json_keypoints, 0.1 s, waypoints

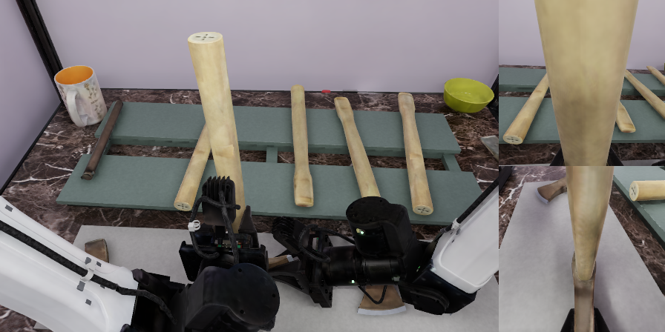R 187 10 29, 15 90 -41, 99 -17 -1, 13. L 197 66 153, 99 -9 -10, -8 -99 10, 29. Camera -120 30 562, 71 4 -70, 5 -100 -1
{"right": {"points": [169.2, -97.6, 79.1, 170.7, 12.9, 29.5, 203.5, 7.4, 29.3]}, "left": {"points": [78.3, 77.1, 164.7, 195.3, 42.3, 155.1, 199.1, 90.6, 150.2]}}

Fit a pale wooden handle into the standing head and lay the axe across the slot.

{"right": {"points": [171.9, -93.4, 88.7, 159.7, 19.5, 39.0, 220.5, 9.1, 38.9]}, "left": {"points": [78.3, 77.0, 164.7, 196.4, 56.5, 153.6, 198.0, 76.3, 151.7]}}
